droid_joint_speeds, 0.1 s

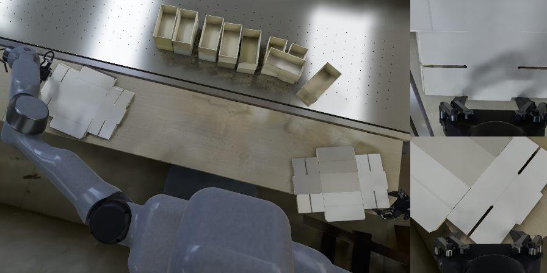R joints 10 -10 -71 73 25 2 -64, 274 -659 6, 11 18 -98, 85 -53 -1, 89. L joints 147 28 -60 -35 -7 -31 40, 406 810 7, 3 25 -97, -99 14 0, 89. Camera 91 12 1208, 22 6 -97, 25 -97 0

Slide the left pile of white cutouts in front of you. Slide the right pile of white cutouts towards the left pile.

[0.00, -0.22, -0.02, 0.44, 0.09, -0.36, 0.15, 0.00, -0.35, -0.16, 0.04, -0.49, 0.07, 0.18, 0.21, 0.00]
